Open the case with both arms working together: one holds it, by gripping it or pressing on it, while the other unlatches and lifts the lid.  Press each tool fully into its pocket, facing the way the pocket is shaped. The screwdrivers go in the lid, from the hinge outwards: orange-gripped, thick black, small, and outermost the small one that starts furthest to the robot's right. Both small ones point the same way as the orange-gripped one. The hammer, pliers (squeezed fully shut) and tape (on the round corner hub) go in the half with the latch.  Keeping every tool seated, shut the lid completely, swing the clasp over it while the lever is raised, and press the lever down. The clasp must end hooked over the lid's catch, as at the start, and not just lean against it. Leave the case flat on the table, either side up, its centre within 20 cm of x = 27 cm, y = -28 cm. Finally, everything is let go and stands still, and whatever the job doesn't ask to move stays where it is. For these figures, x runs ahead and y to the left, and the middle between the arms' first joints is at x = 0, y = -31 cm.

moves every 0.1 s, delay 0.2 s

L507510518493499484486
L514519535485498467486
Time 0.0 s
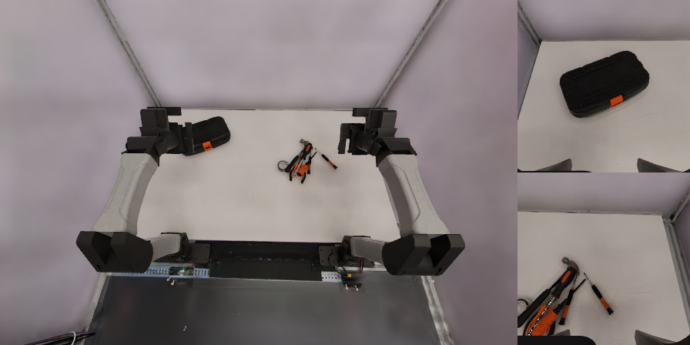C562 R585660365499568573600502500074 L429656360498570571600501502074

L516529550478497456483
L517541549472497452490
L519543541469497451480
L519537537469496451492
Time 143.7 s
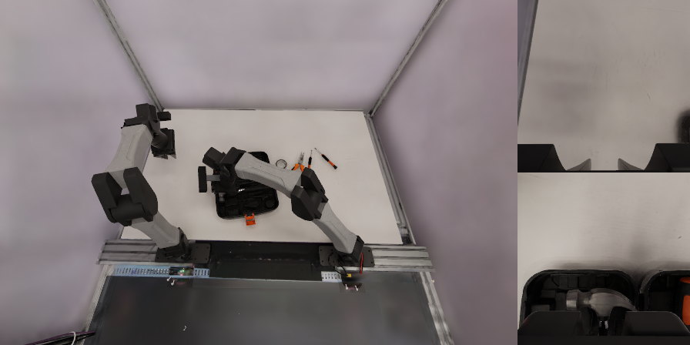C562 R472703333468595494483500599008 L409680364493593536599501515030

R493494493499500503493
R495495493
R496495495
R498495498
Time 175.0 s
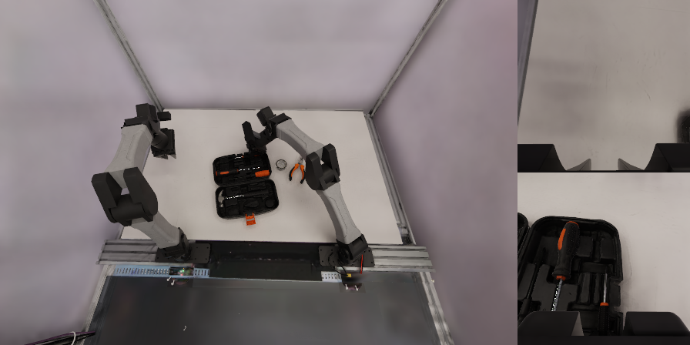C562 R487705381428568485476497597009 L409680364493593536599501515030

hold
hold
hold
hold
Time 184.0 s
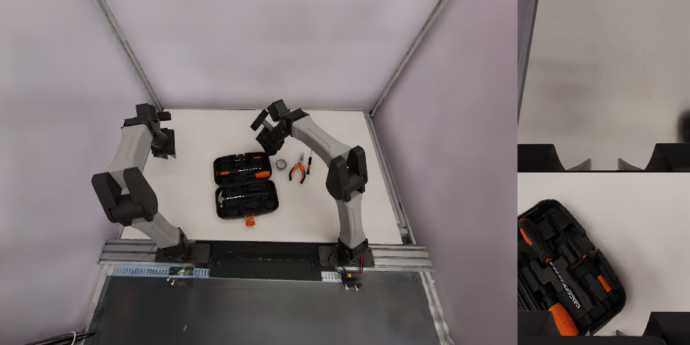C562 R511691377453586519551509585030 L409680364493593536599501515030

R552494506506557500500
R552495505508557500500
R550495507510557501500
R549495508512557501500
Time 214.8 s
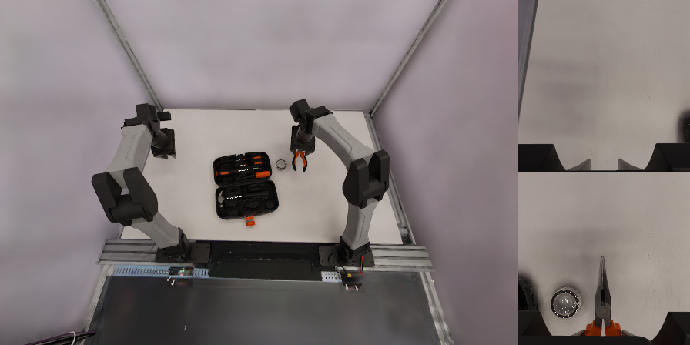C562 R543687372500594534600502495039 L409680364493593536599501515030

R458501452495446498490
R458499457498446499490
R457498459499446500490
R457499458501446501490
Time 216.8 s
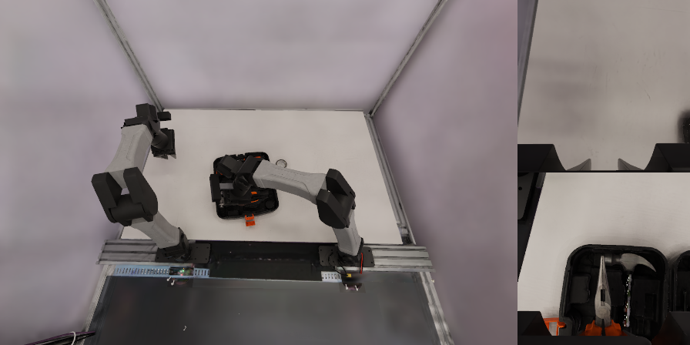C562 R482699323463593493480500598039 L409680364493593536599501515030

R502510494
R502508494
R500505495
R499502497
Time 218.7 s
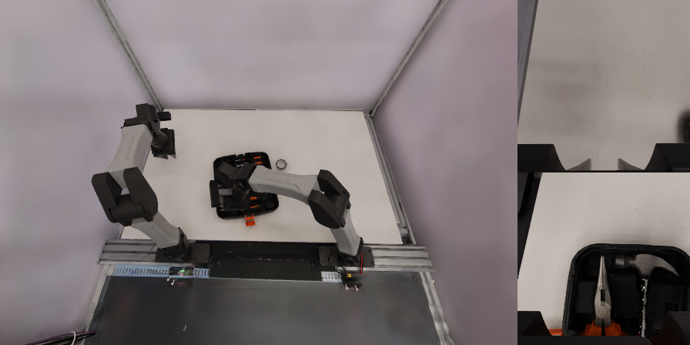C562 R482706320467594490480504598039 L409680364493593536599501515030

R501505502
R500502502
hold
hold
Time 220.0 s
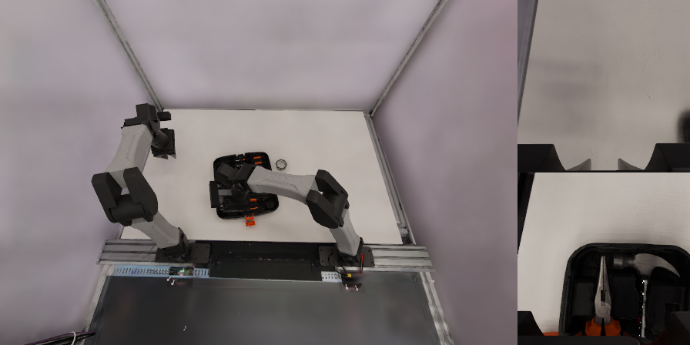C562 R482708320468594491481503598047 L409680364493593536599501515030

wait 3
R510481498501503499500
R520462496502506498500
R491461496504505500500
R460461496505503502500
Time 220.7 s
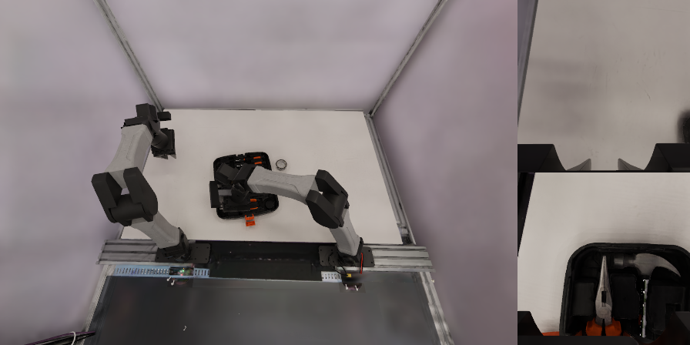C562 R482708320469595491482503598047 L409680364493593536599501515030

R459479496504501502460
R480511494500501496460
R513527495497502489467
R517521500498503490489
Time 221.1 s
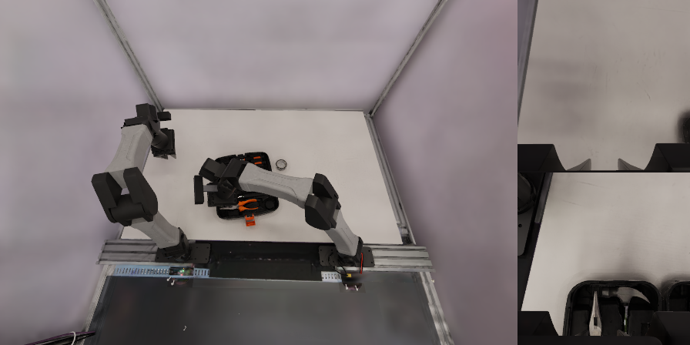C562 R469696319462593496483497598022 L409680364493593536599501515030

R513507502499502494500
R510500503500502497500
R510499504500502497500
R509499504500502498500
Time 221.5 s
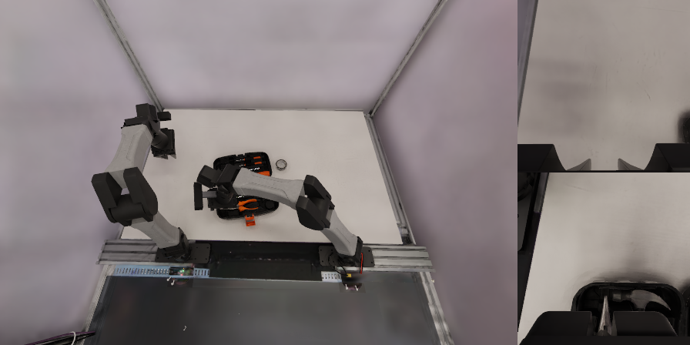C562 R471703317469595494482501598000 L409680364493593536599501515030

R508499503
R506499503
R505499502
R504499501
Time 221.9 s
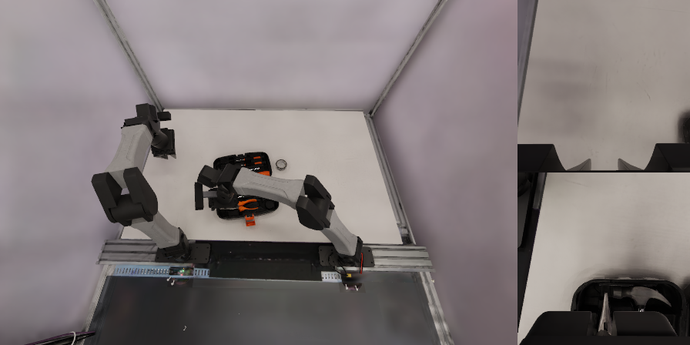C562 R472703318471595494483501599000 L409680364493593536599501515030

R502498499
R501497499
R500497500
R499496500
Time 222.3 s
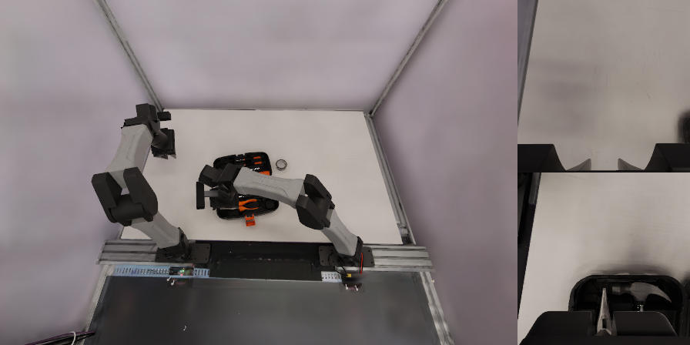C562 R473704318472596494484502599000 L409680364493593536599501515030

R498495500
R498495501
R498495501
R498495501
R498495500
R498496501
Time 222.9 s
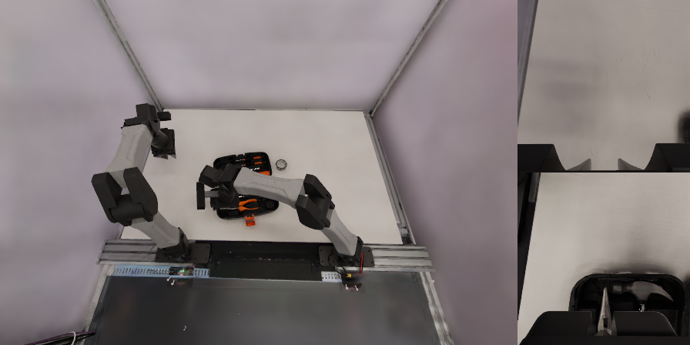C562 R474704318473596494484502599000 L409680364493593536599501515030

R498498500
hold
hold
hold
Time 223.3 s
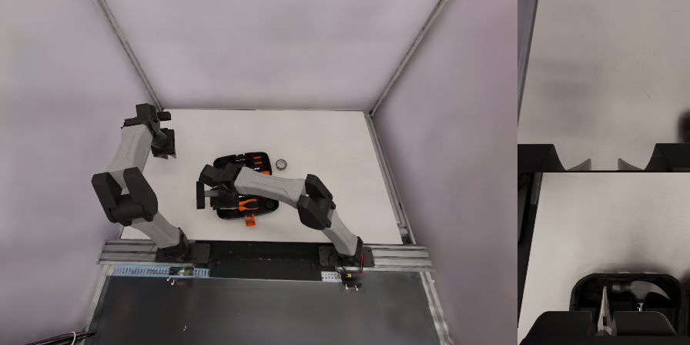C562 R473703318472596494484502599000 L409680364493593536599501515030

R500506500500500499500
R501512501499500497500
R503518501499500496500
R504524501498500495500
R505530501497500493500
R507536501497500492500
R509542500496500490500
R511543498496500490500
R511540497496499490500
R511537497496499490500
R512538497496499490500
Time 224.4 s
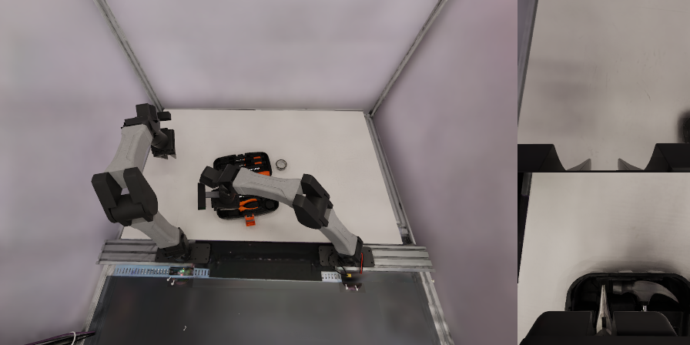C562 R475707318475597493485504599000 L409680364493593536599501515030

R513540496496499489500
R515541495496500489500
R516540495496500488500
R517542494495499488500
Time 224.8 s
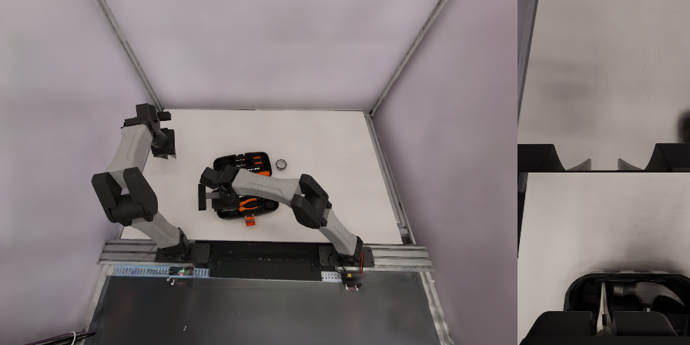C562 R475709318476597492485504599000 L409680364493593536599501515030

R517542494495499488500
R517542494495499488500
R517542494495499488500
R517542494495499488500
R517542494495499488500
R517542494495500488500
R517542494495500488500
R517542494495499488500
R517542494495499488500
R518520493496500490500
R519499492497500493500
R519479492497501493500
R518459491497501494500
R508448505500508499514
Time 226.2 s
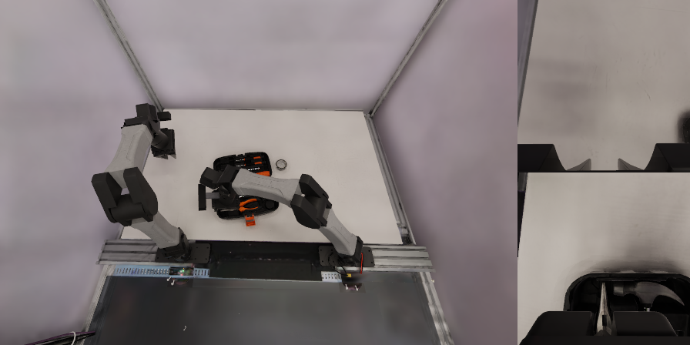C562 R476709318477597492485505599000 L409680364493593536599501515030

R497442520503514506508
R521459536502524503521
R549478547500532497509
R569493553498537492527
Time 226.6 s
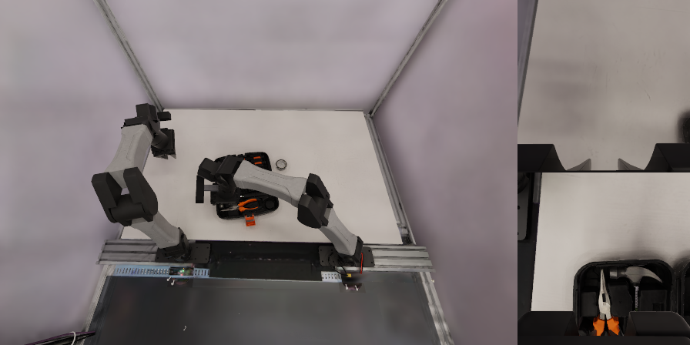C562 R476695320475597494492505600012 L409680364493593536599501515030

R573502553497538491514
R569504550496538492525
R566503546496538492514
R561501548498534495528
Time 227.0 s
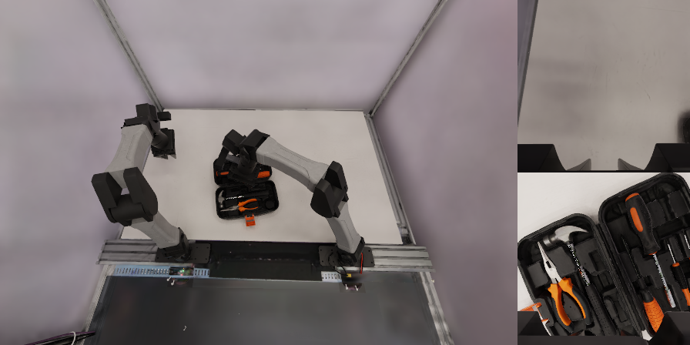C562 R496690340477597503531505595043 L409680364493593536599501515030

R559501551500531496517
R548508547501521497510
R538515542502513498500
R529525531499506498500
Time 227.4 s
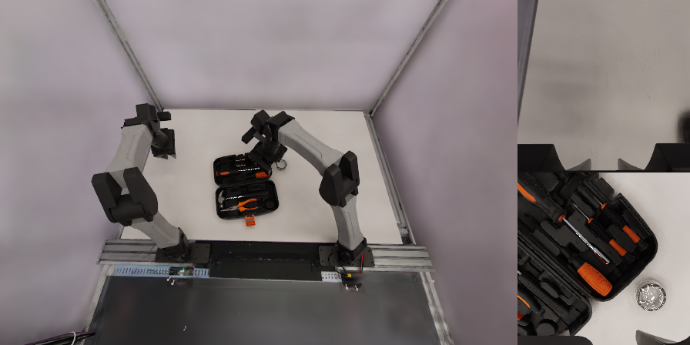C562 R517690359483598509564504577075 L409680364493593536599501515030

R523535524497503498500
R513534515496500498500
R505533508496498497500
R499527504496497498500
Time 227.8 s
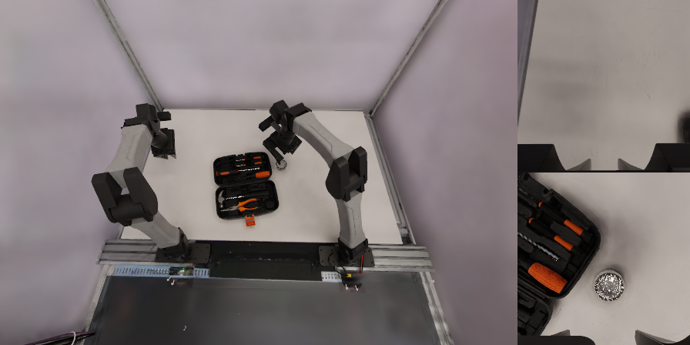C562 R529691369485598513573502568074 L409680364493593536599501515030

R497523503497497498500
R497523502497497498500
R497523502496497498500
R498520501497498498500
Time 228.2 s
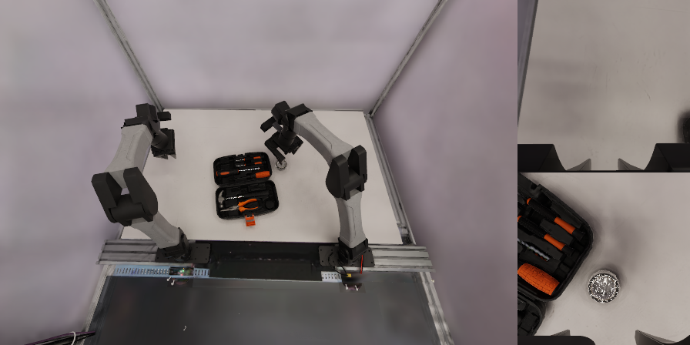C562 R530693370485598513573502568074 L409680364493593536599501515030

R499513500498498499500
R499503500
R499498501
R499497501
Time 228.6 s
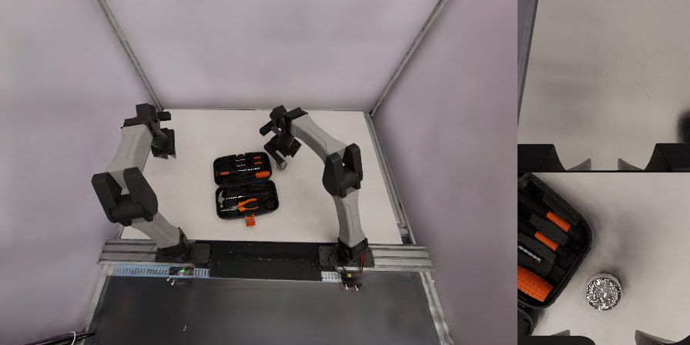C562 R530699370487599509572503569074 L409680364493593536599501515030

R499497500
R499497499
R499498500
R500498500
R500497500
R500498500
R500498500
R500498500
R500498500
R500498500
R500498500
R500498500
R500498500
R500498500
R493502509503501502500
R486506518507501504500
R486506519507500504500
R485511517505500504500
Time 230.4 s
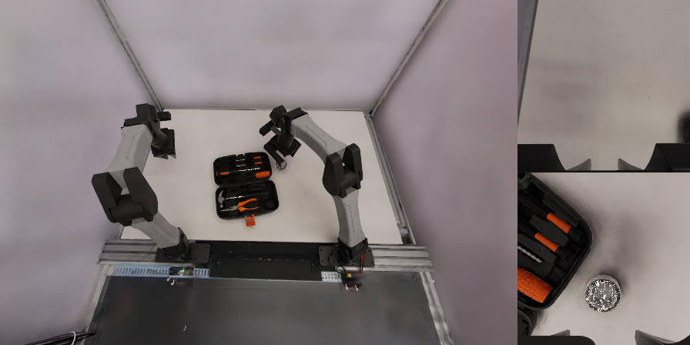C562 R530699371487599510572502570074 L409680364493593536599501515030

R486516512503500502500
R489523508499500500500
R492528504497501499500
R493527501496500498500
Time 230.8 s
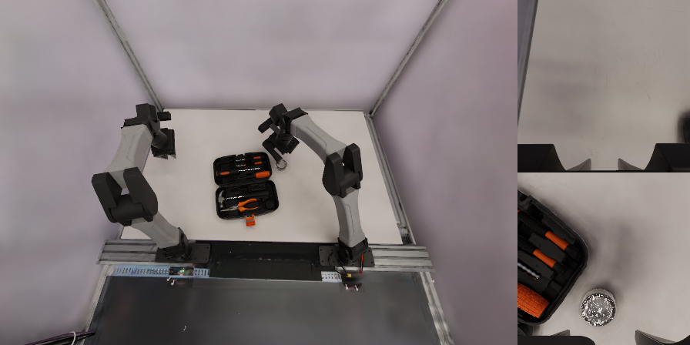C562 R527699375483597516572501570074 L409680364493593536599501515030

R494522500497500499500
R494519500497500499500
R495519499497501499500
R495520498497501498500
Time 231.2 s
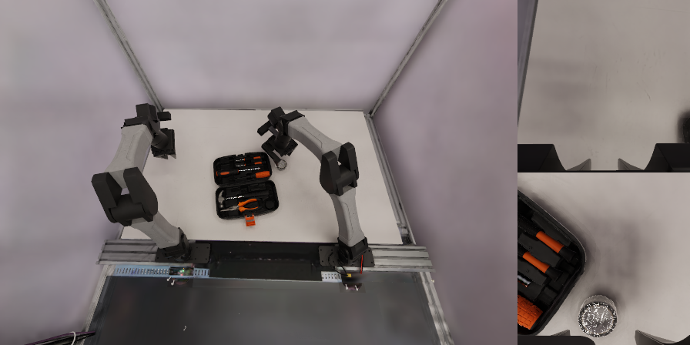C562 R527704376485598514572501570074 L409680364493593536599501515030

R496520498496500498500
R497521497496500498500
R497521496496500498500
R497518497497500499500
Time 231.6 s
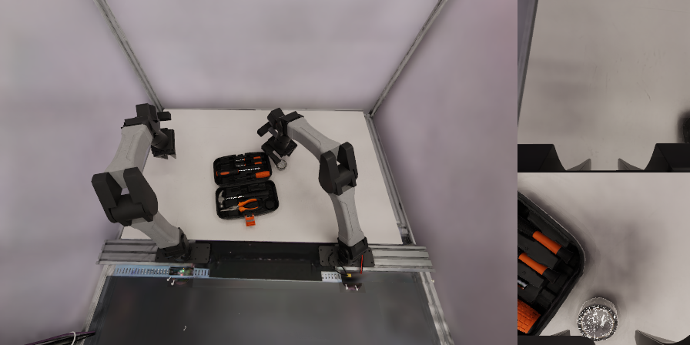C562 R527706376485598513572502570074 L409680364493593536599501515030

R496516497
R497516496497500499500
R497516496497500498500
R498516495497500498500
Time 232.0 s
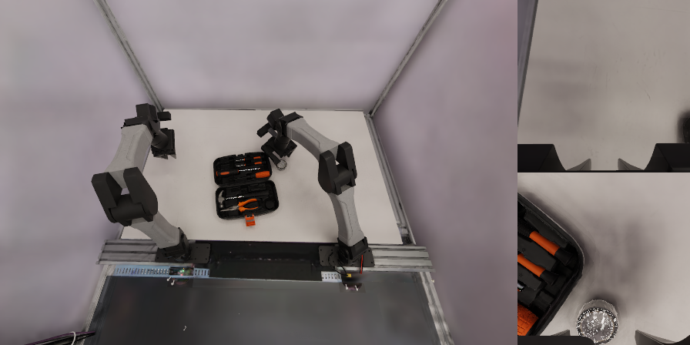C562 R527707376485598512572502570074 L409680364493593536599501515030

R498516495497500498500
R498514495497501499500
R498510496497501499500
R499505498
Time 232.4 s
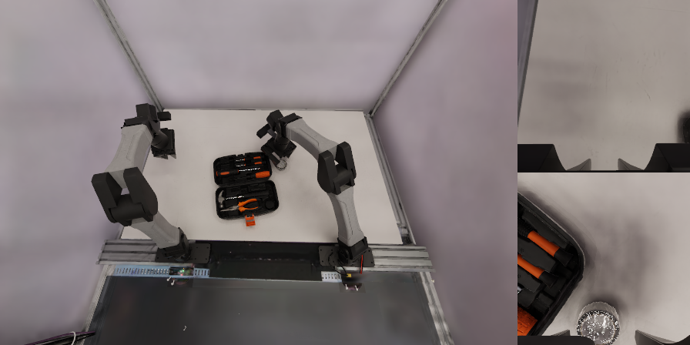C562 R527709375486598511571502570074 L409680364493593536599501515030

hold
R499497501
R499496501
R500496501
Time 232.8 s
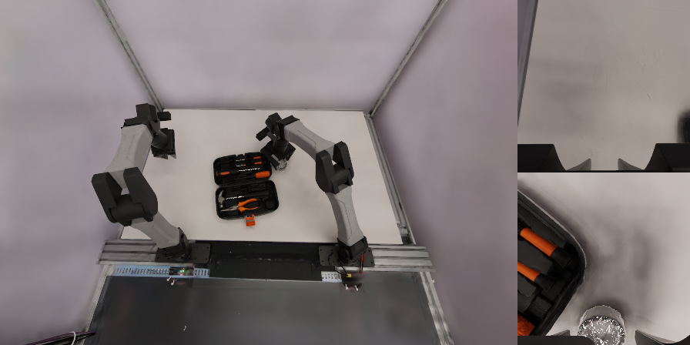C562 R527712374487599509572503569074 L409680364493593536599501515030

R500497501
R500497501
R500497501
R500497501
R500497501
R500497501
R500497501
R499497501
R500497501
R500498500
hold
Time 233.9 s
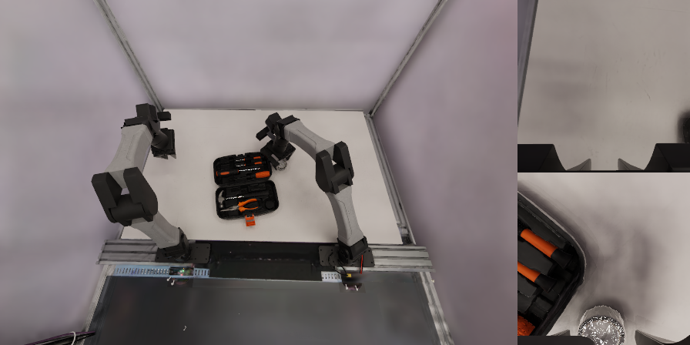C562 R527712375487599510572503569074 L409680364493593536599501515030

hold
R505499492497500498460
R509499485493500496460
R509479484494500497460
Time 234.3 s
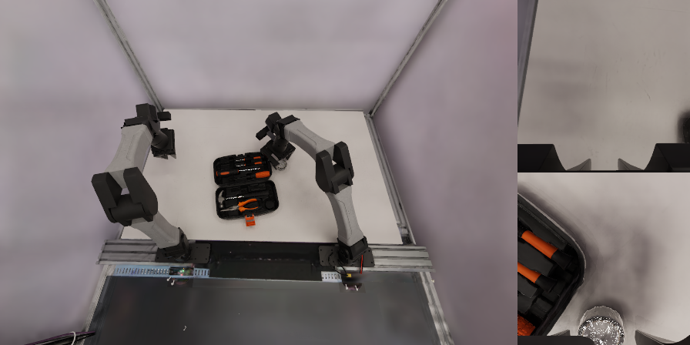C562 R527711375487599510572503569067 L409680364493593536599501515030

R508459486496500498460
R500443500503500502460
R493434511509500505460
R485438507512500508490
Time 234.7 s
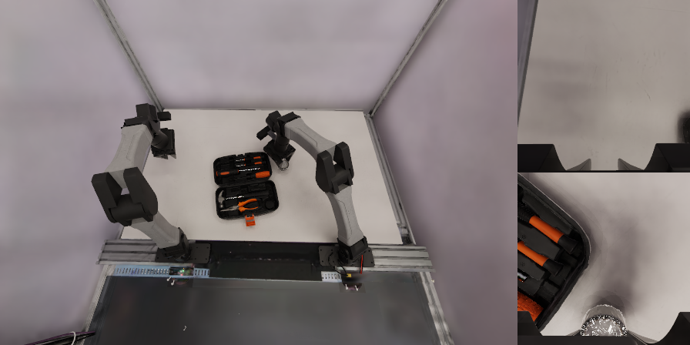C562 R528706372489599505572504569048 L409680364493593536599501515030

R481447497512500509490
R479471459505498505490
R477486430501496503490
R474498414499494502490
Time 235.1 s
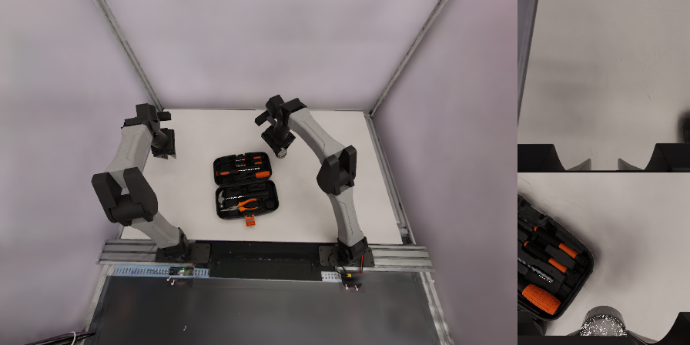C562 R523689375482597517572501570048 L409680364493593536599501515030

R470501419502493503490
R467503435505494506490
R468506444507494508490
R475515463507498507490
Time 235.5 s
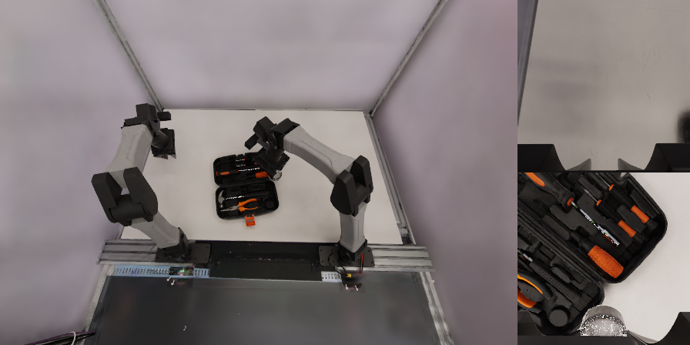C562 R516689345482598509564504577048 L409680364493593536599501515030

R482524476506501506490
R493531484505503503490
R501535484503503499490
R501522490503502500490
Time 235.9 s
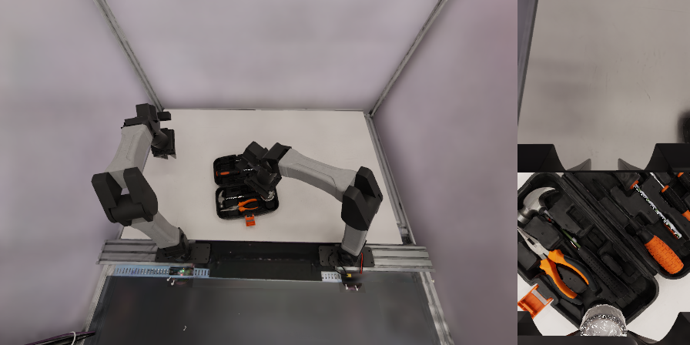C562 R509695328479597508558506581048 L409680364493593536599501515030

R497507498505501502490
R495499506506502504490
R498499507505502503490
R500499505504502502490
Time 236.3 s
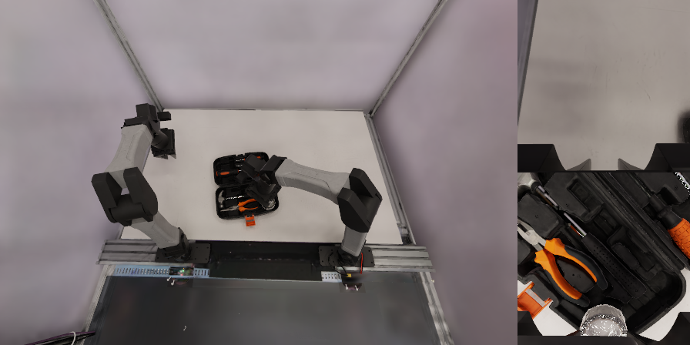C562 R510702323482598507558505581048 L409680364493593536599501515030

R501499504504501502490
R501499503503501502490
R501498502
R500498502
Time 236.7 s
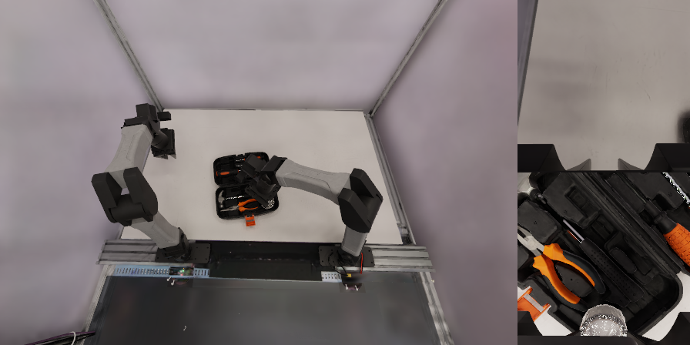C562 R510702324480598509559504581048 L409680364493593536599501515030

hold
hold
R502501499
hold
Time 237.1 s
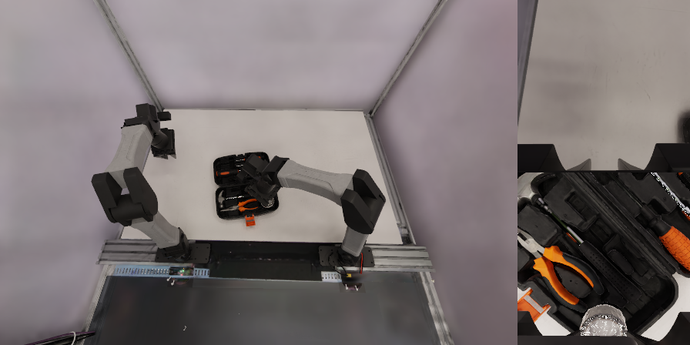C562 R509702325479597511559504581048 L409680364493593536599501515030

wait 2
R503502499499500498490
R505504498498500496490
R507506498497501495490
R508508497496501494490
R510511497495501493490
R509511497495500493490
R507511497496500493490
R506511497496500494490
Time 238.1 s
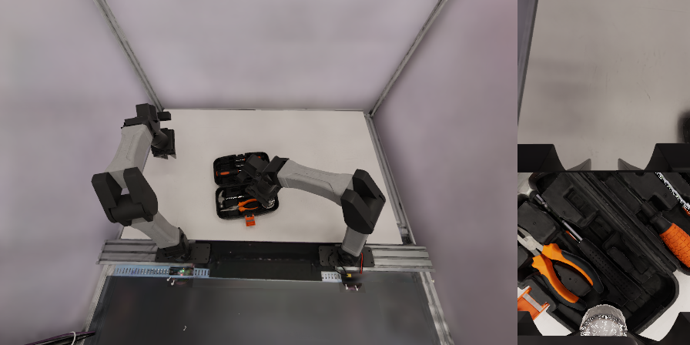C562 R510702325480597511559503580048 L409680364493593536599501515030

R506510497496500494490
R505510498496500494490
R505510498496500494490
R504507499497500496490
